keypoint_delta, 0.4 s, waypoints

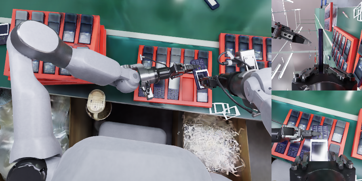R 267 700 226, -16 92 36, 97 8 22, 47. L 252 739 290, 97 6 22, -6 100 -1, 11. Camera 942, 0 97 25, 100 0 0

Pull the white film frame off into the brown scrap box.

R503479500509500504496498501 L500501500500488500499510500
